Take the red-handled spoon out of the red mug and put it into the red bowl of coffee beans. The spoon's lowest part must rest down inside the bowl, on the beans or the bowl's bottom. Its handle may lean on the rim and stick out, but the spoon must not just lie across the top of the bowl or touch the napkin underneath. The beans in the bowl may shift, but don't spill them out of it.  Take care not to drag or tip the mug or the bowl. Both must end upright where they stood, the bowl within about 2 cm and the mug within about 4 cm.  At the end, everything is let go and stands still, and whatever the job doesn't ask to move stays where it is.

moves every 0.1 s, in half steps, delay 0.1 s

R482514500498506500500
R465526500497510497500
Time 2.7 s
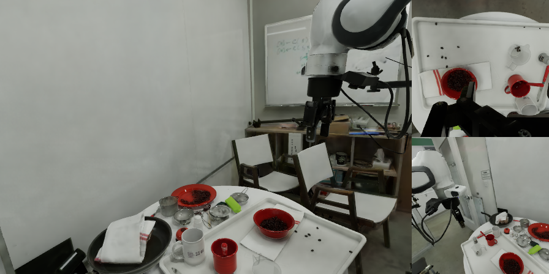C514 R573545395493600499426495432084e656436318

R436546500495518497500
R411558502493524496500
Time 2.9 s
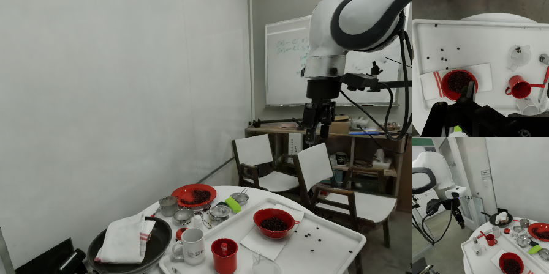C514 R572547395494600499425495434084e655436319

R384578504489530495500
R369592507487534495500
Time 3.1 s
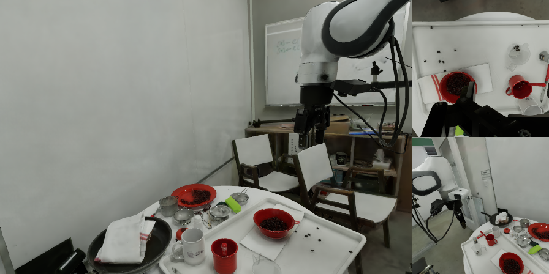C514 R567551394495600498422495438084e650436322

R356604510485538494500
R349612513485542493500
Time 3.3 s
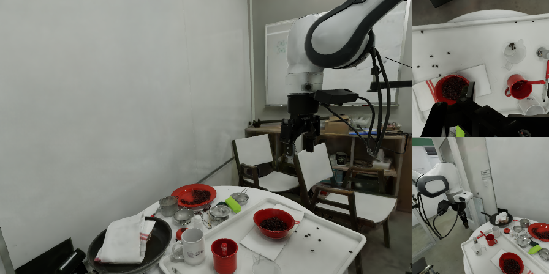C514 R557559394497600494416494447084e639438329

R345616514485542493500
R345618514485544493500
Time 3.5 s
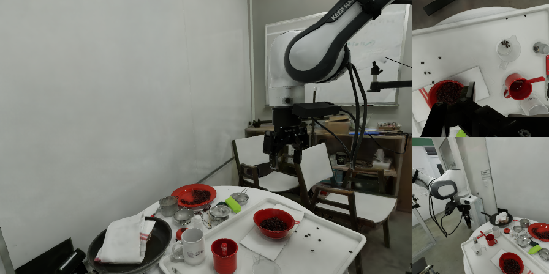C514 R550565394498600491412494453084e632441334

R347620514485544493500
R349622514485544493500
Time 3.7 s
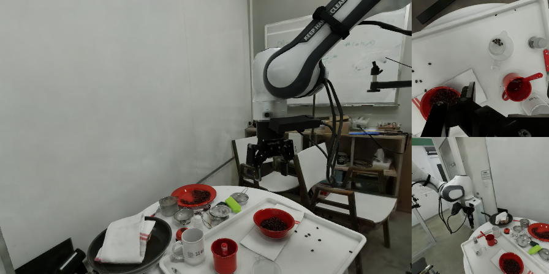C514 R540573394499599488407495463084e622447340

R353626513485544493500
R358628510483544492500
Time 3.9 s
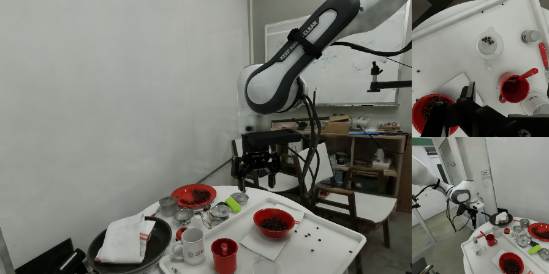C514 R530582394499599485404495473084e612454345

R375622508483540492500
R392614506483536492500
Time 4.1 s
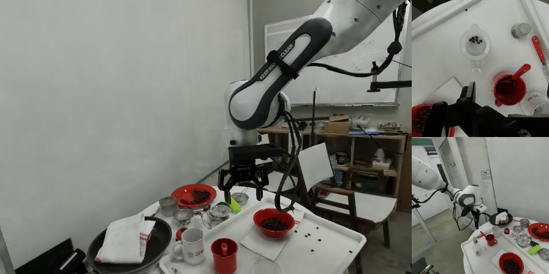C514 R521592395499598482402496483084e604463349

R417596505485530493500
R434580503487526493500
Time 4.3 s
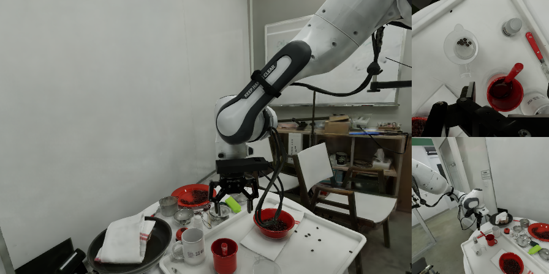C514 R514601395499598479400497491084e598471352

R452562501489522495500
R465548500491518496500
